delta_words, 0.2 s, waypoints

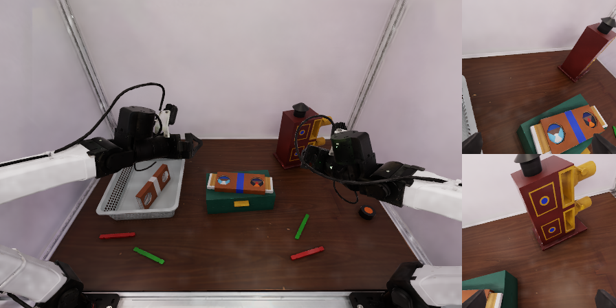R 266 426 506, -5 42 90, 97 25 -6, 92. L -134 393 532, 52 42 75, 86 -29 -43, 94. Camera 659, 0 63 77, 100 0 0

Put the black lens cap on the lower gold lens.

R right 29 down 24 near 14 tipnear 1 cw 11 tipright 2 close 5
